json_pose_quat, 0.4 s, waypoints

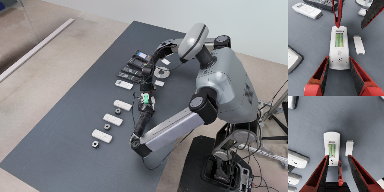R 382 -40 67, 3 -3 -100, -86 -50 0, 41. L 370 22 15, 36 -64 -67, -88 -48 0, 49. Camera 25 835 1167, 26 -59 -76, -91 -40 0
{"right": {"position": [0.382, -0.040, 0.067], "rotation": [0.008, 0.867, -0.498, 0.019], "gripper": 0.041}, "left": {"position": [0.370, 0.022, 0.015], "rotation": [0.203, 0.788, -0.466, 0.348], "gripper": 0.049}}

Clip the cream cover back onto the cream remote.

{"right": {"position": [0.345, -0.061, 0.044], "rotation": [0.000, 0.870, -0.494, -0.002], "gripper": 0.042}, "left": {"gripper": 0.005}}
